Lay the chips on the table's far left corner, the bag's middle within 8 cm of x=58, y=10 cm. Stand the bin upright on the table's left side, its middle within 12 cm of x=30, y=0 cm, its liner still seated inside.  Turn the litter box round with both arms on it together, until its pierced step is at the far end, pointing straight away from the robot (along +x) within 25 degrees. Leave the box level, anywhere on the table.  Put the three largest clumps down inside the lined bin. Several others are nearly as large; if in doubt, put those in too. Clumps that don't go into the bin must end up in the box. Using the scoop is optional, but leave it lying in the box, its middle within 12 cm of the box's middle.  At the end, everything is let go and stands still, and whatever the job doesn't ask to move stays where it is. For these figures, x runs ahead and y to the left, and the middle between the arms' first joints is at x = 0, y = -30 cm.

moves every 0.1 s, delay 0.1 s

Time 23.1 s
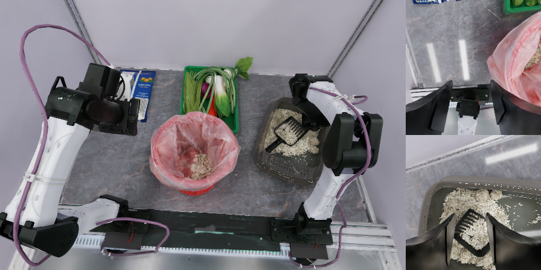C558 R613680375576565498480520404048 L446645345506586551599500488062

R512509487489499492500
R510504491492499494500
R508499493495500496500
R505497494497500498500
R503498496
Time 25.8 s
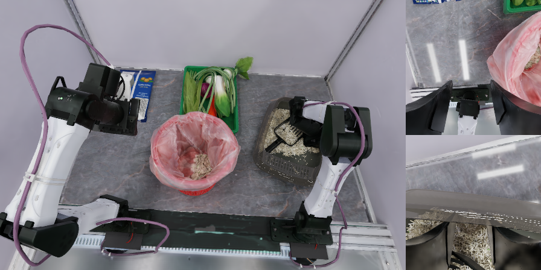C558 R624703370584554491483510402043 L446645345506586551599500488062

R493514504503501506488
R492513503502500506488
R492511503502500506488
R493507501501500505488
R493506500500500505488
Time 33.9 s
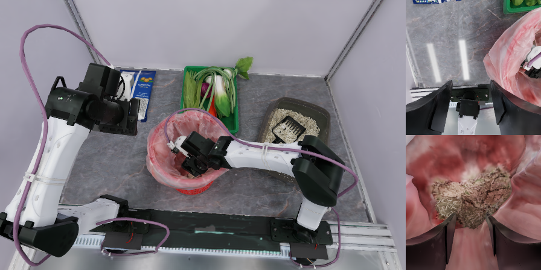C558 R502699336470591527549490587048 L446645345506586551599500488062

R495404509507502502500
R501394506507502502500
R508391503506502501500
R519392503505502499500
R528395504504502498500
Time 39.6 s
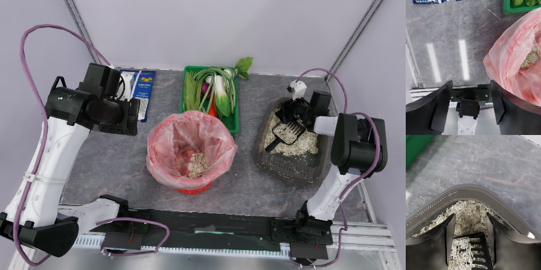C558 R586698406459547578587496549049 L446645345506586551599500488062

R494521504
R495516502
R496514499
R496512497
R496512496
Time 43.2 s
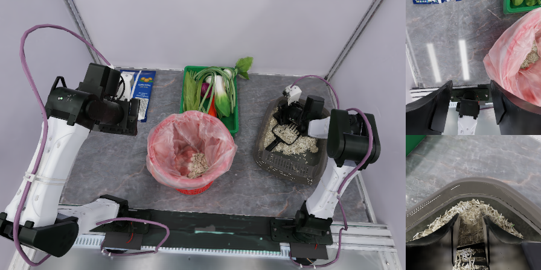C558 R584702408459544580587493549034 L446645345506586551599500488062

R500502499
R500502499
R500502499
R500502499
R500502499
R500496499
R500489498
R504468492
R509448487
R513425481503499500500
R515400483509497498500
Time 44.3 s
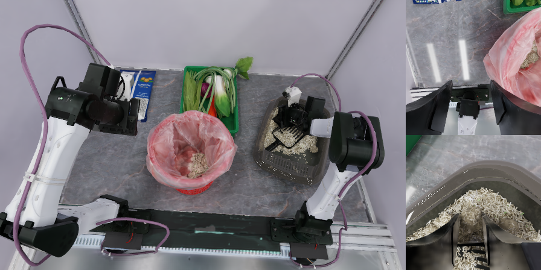C558 R583701398458556571587504549034 L446645345506586551599500488062

R504387484511494496500
R488385484510489495500
R463398482508485494500
R445415477504483494500
R431431472501483493500
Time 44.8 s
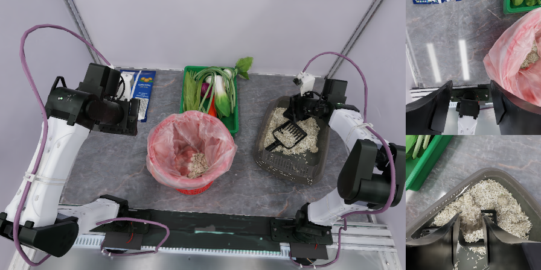C558 R578672385454563563583504556034 L446645345506586551599500488062

R430437473501485492500
R433436477503487492500
R434434480505489493500
R433433481505491494500
R431436482505492495500
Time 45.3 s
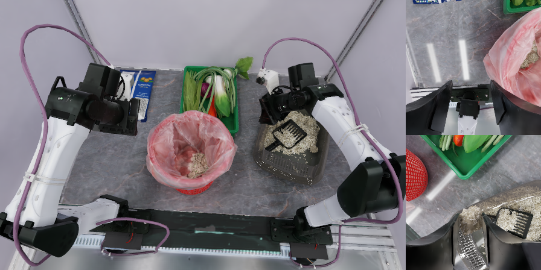C558 R551661369451577540568506573034 L446645345506586551599500488062

R430445480503493495500
R430454477502493495500
R430462472501494496500
R428466468502494497500
R427472466503496500500
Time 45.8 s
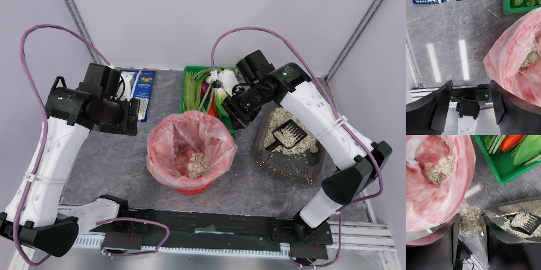C558 R522649351460590519552505585034 L446645345506586551599500488062

R425476465505498502500
R430494469506502507500
R433509475508504510500
R448532490509507514500
R453546507510507518500
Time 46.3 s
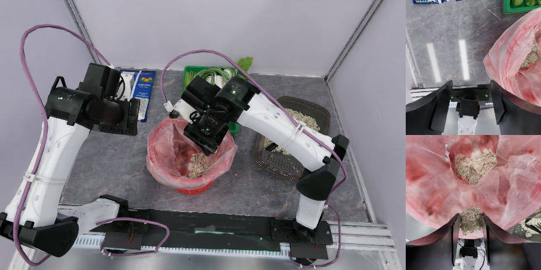C558 R505658330475596509545504589034 L446645345506586551599500488062

R456549519512507522500
R452539527515506528500
R447531530516504531500
R447529531516503531500
R448521530514503530500
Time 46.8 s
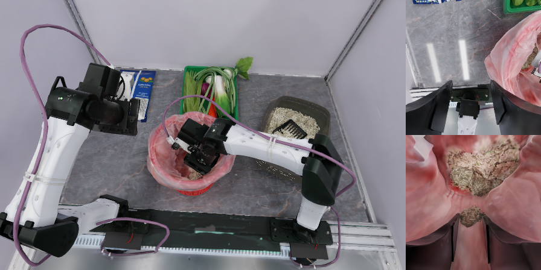C558 R507690328481598509549502587034 L446645345506586551599500488062

R449516529514502528500
R450502528513502527500
R451494527512502525500
R453488526511502523522
R458486524510502521522
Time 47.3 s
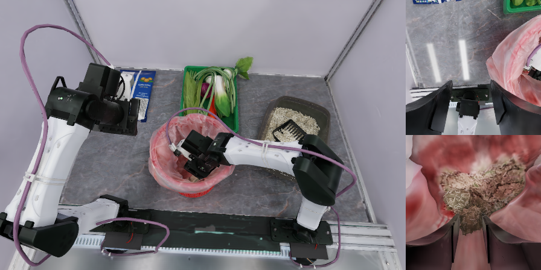C558 R505699329474596513549502587036 L446645345506586551599500488062

R460485523509502519518
R461482523509502519500
R461482522509502519500
R461481522509502519500
R462482521509502518500
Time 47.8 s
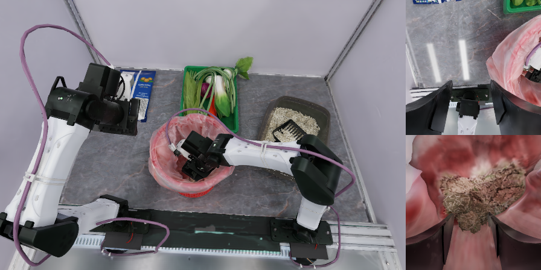C558 R503700330471595514549502587055 L446645345506586551599500488062

R465482519508501517500
R469484517507501515500
R473485515506500513500
R477486513505500511500
R481488511504500509500
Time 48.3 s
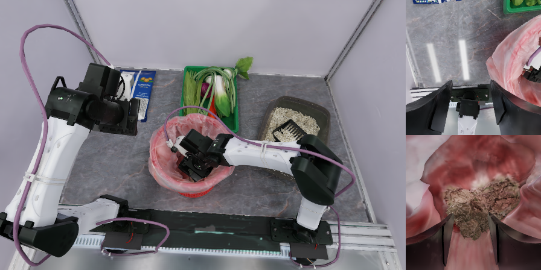C558 R498698333464591518550502587055 L446645345506586551599500488062

R486491508503500507500
R493495505502500504500
R497498502
hold
hold
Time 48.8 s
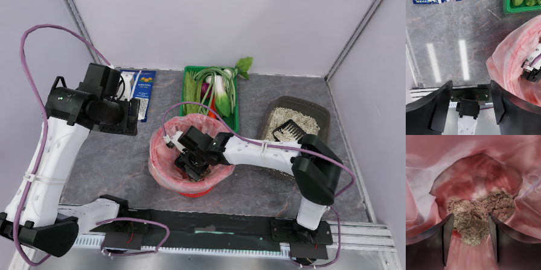C558 R494696335458588521550503587055 L446645345506586551599500488062

R502500500
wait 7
R501495499
R501490499
R501472499
R501454499
R503434498
R505422497
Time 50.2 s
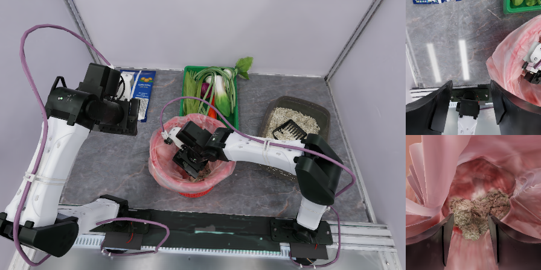C558 R492686337457588522550502587055 L446645345506586551599500488062

R510416495
R514418493498500496500
R525425497497500494500
R534433501496500492500
R552461517496499489500 L503500499
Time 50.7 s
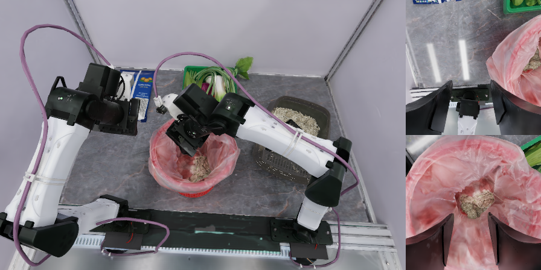C558 R492646339449581528550502586055 L446645345506586551599500488062

R565485528496497487500 L507500498
R576509537498494486500 L524502494499500500500
R577513540500491489500 L539502491498498500500
R574512540504488494500 L548509488498495500500
R570510539506486497500 L547515488497491500500
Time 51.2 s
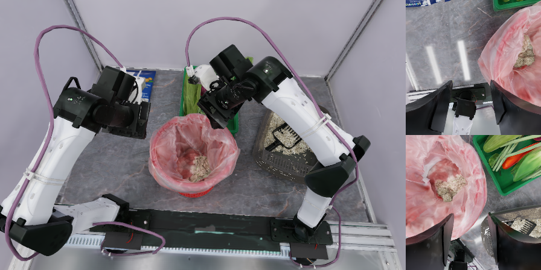C558 R519643357460587529553496585055 L458646342511587549598500479062

R565515541507485499500 L531527492498487501500
R558519545509485501500 L517538495499486501500
R555525548509484501500 L504540500500487502500
R553528549510484502500 L501532504502491500500
R551527551511484503500 L500514506505493498494
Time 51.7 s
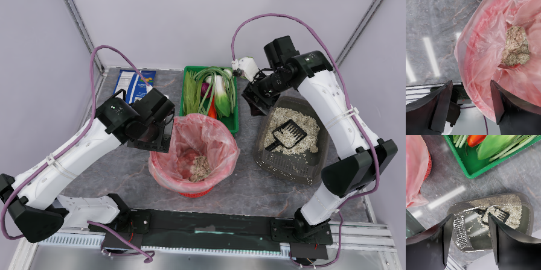C558 R550649373461586533548489587055 L466659338504590544599502486062

R550530553511484503500 L500504506506495498494
R550533554510484503500 L498498505505496499488
R550538555509484502500 L498498504504497500488
R551540554507485503500 L497500502502498501488
R550536555508485503500 L496500501502498501488
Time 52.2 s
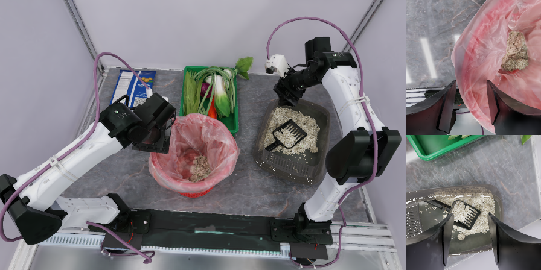C558 R576661392458583537540480589055 L467660339505588547599500489046

R544529552508487504500 L495500501502498501488
R537525546507489504500 L494499500501498500488
R519524529505490504500 L486497501501499500488
R504525516502492504500 L479495502500500500488
R493521504500493504500 L465495504499501501488
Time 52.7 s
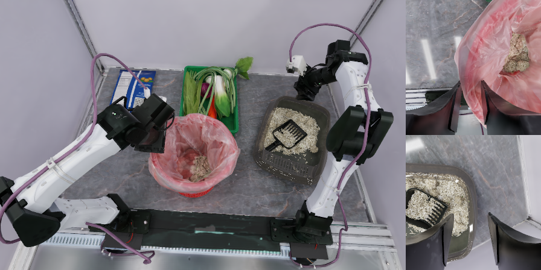C558 R595670407456580540534474590055 L464660340504587549600500492025

R490516502500494504500 L457496505499503501488
R489516499499495505500 L450499507498506502488
R489516498498496505500 L449502508498509502490
R490515498497497505500 L451503512497512502491
R490513498497497505500 L455504515497514502495
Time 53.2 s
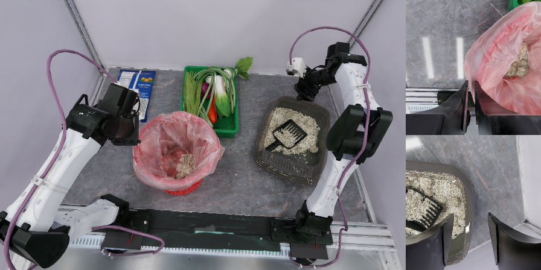C558 R595672408455579541532471590055 L444658344500587550600500500005

R490512498497497505500 L460502521498517500495
R491512498497497504500 L462501526499518499500
R493511497497498503500 L462498532501519499500
R496508498 L463493537504519498500
R498502499 L464491541505520498500
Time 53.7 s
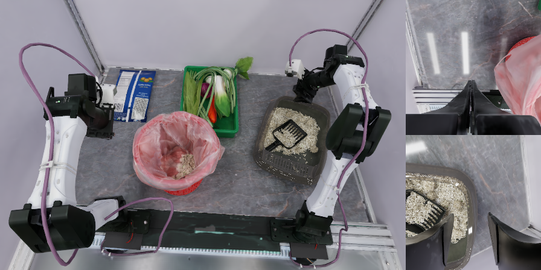C558 R593675408451578538531475592055 L426661352502590544600501493000

L464492544505519498504
R500498500 L464493545505519498500
R501498500 L464494545505518498500
R501498500 L467496541505517498500
R500498500 L470497537505516498500
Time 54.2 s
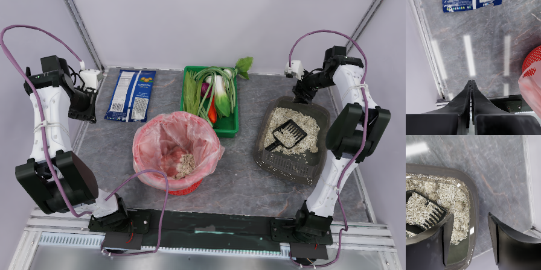C558 R593675408450578538531475592055 L410660367508590544598500481000

R500498500 L480499527505514498500
L487499520504512497500
R501498500 L496498512504509497540
R501498500 L499496509504507497540
L504496504503506497540
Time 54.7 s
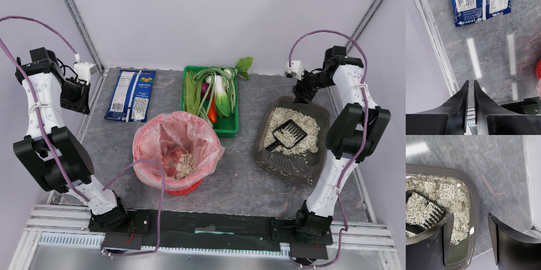C558 R593675408450578538531475592055 L404662374512589544596501472038

L506496503503505497521
L507496503503504497517
L507496502503504496509
L506496502503503496500
L506496502503503496500
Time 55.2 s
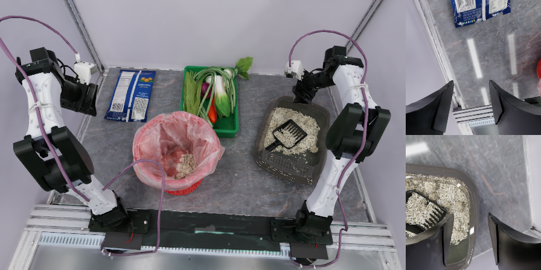C558 R593675408450578538531475592055 L404662374512589544596501472058

L506496502503503496500
L506496502503503496500
L506496502503503497500
L505496501503503497500
L503497500502503498500
L501497500
L501498499
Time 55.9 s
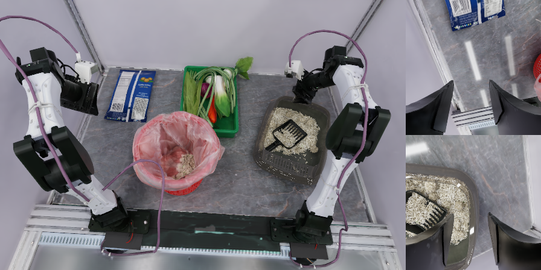C558 R593675408450578538531475592055 L406661375516588545595499469058

L500498499
L500498499
L499498498
L499498498
L499498499
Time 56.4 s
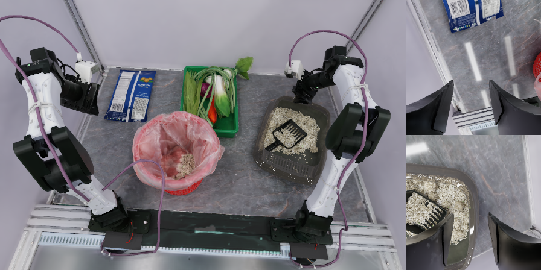C558 R593675408450578538531475592055 L407661375517587546595499467058

hold
hold
hold
hold
hold
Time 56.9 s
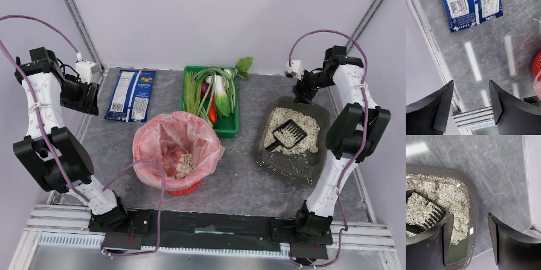C558 R593675408451578538531475592055 L407660375517587546595499467058

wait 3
L507494494
L516487488500498500500
L532473476500495500500
L545462467500492500500
L557460460498489499505
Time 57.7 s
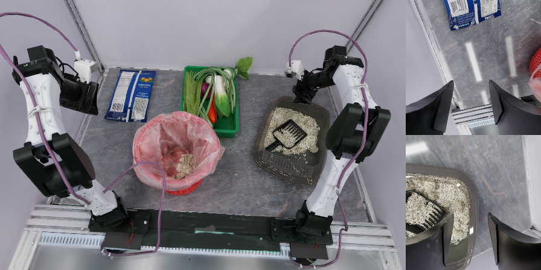C558 R593675408451578538531475592055 L412653370514586548595501469058

L560464456497486498505
L560478455495483498506
L561491455494481497500
L561506455494481498500
L559519456493481498500
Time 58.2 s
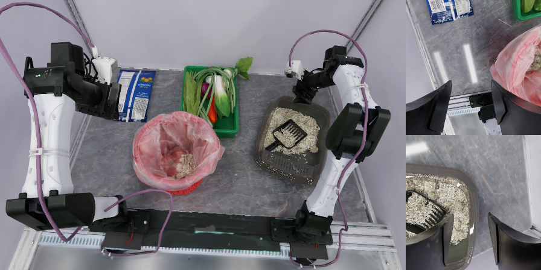C558 R593675408451578538531475592055 L437640353511585552597502476065

L549538464493483499500
L540549474495484500500
L521552488497484501500
L512546501501486501500
L504532511504488500500
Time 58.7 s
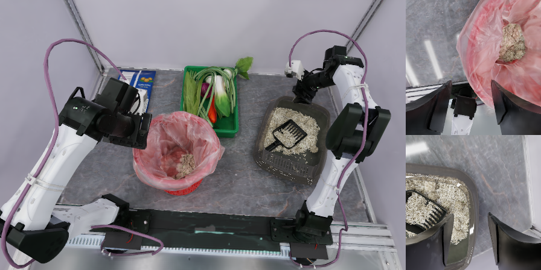C558 R593675408451578538531475592055 L452655338508589544599500483065

L503524513504492500500
L503514512504495500500
L503509511503497500500
L502507509502497501492
L502507507502497501492
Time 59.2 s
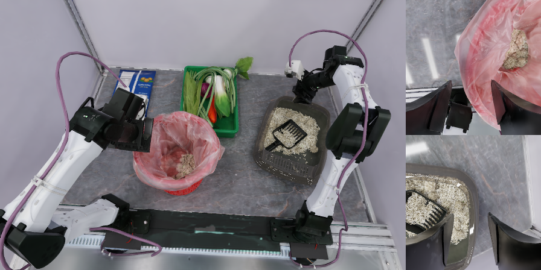C558 R593675408451578538531475592055 L453659340506588547599499488063

L501507506501497501484
L501507505501498501484
L501506504500498501484
L501504503500499501484
L501503502500500501484
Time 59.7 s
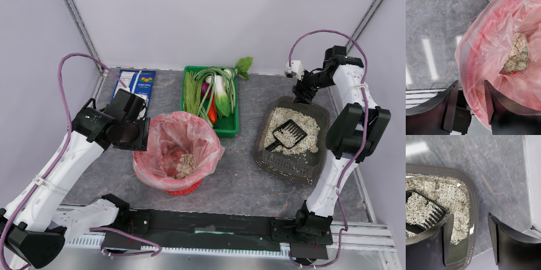C558 R593675408451578538531475592055 L453660341505587549600500490038

L500502501499500501484
L500502500499500501484
L501501499499501500484
L502501499499501499487
L502501498499501499487
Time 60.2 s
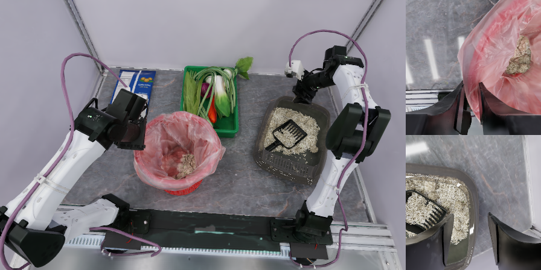C558 R593675408451578538531475592055 L452661342503587549600501491020

L502501498499501499492
L502501498499501499492
L502500499499501499492
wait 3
L500500499
L498499499
L491497501
L483495503
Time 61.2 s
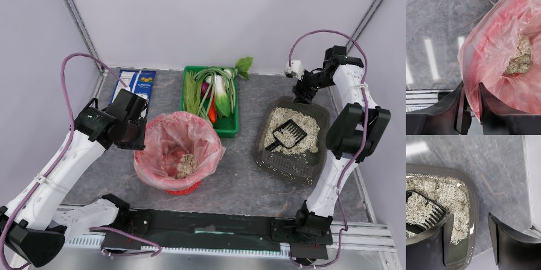C558 R593675408451578538531475592055 L452661342503587549600501491020

L472494507
L463493510
L455493515502504503490
L453492519503506505490
L454493523503508505490
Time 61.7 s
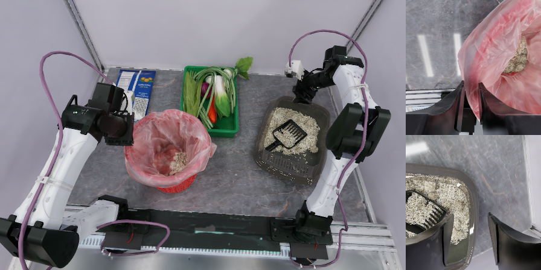C558 R593675408451578538531475592055 L441661345507589545600495494020

L455492527504510505490
L455492530505510505490
L454492533505511506490
L454492535506511506490
L454492536506511507490
